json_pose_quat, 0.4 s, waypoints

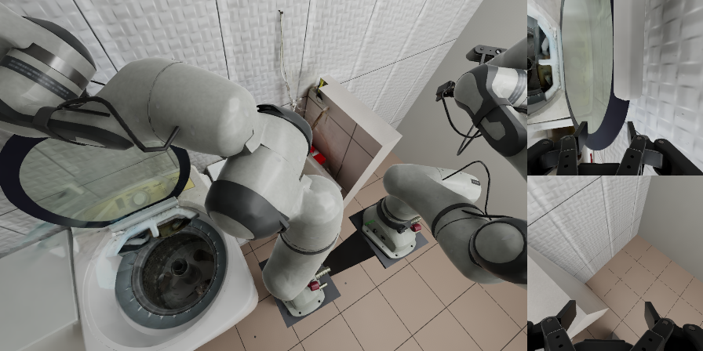R 207 -507 500, 34 -35 -87, -71 -71 1, 88. L 566 584 600, 41 1 -91, 91 3 41, 55. Camera -73 367 1059, 46 -22 -86, -44 -90 0
{"right": {"position": [0.207, -0.507, 0.500], "rotation": [0.103, 0.895, -0.368, 0.232], "gripper": 0.088}, "left": {"position": [0.566, 0.584, 0.600], "rotation": [0.148, 0.680, 0.703, 0.148], "gripper": 0.055}}

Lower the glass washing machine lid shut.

{"right": {"rotation": [0.102, 0.895, -0.368, 0.232]}, "left": {"position": [0.588, 0.585, 0.602], "rotation": [0.147, 0.679, 0.704, 0.148], "gripper": 0.056}}
